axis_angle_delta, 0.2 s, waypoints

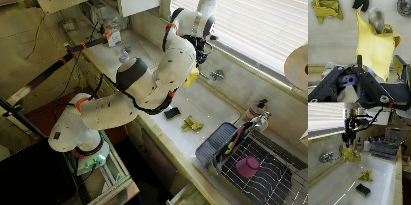R 703 15 403, 1 -1 -100, -2 100 -1, 53. Camera 60 -463 1006, 36 50 -79, 81 -59 0

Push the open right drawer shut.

position: -1.4 -0.2 4.0; rotation: 0.67 0.69 0.26 0.7; gripper: 5.3
